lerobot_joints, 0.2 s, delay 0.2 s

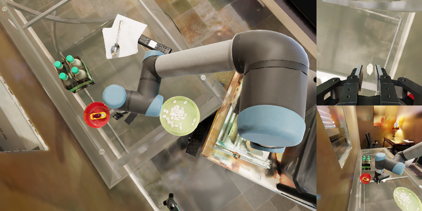R joints -166 -63 108 -135 -90 -152, 522 266 38, 0 0 -100, 24 97 -1, 20. Camera 335 338 975, 7 -15 -99, -91 -42 0
{"j1.pos": -166.1, "j2.pos": -62.8, "j3.pos": 108.0, "j4.pos": -135.1, "j5.pos": -90.1, "j6.pos": -152.1, "grip.pos": 23}

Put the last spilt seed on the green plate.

{"j1.pos": -166.3, "j2.pos": -61.7, "j3.pos": 107.4, "j4.pos": -135.7, "j5.pos": -89.9, "j6.pos": -152.4, "grip.pos": 23}
